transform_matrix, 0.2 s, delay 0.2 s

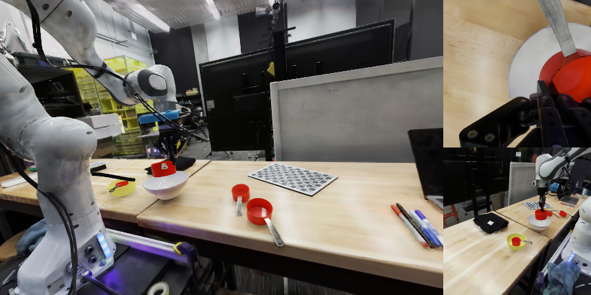R 300 -110 143, -17 -7 -98, -25 97 -3, 4. Camera -275 -558 339, 90 38 -23, 36 -92 -13
matrix: -0.951 -0.254 -0.174 0.300 -0.245 0.967 -0.071 -0.110 0.187 -0.025 -0.982 0.143; gripper: 0.004

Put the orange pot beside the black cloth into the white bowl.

matrix: -0.943 -0.279 -0.181 0.303 -0.268 0.960 -0.080 -0.111 0.196 -0.027 -0.980 0.116; gripper: 0.000
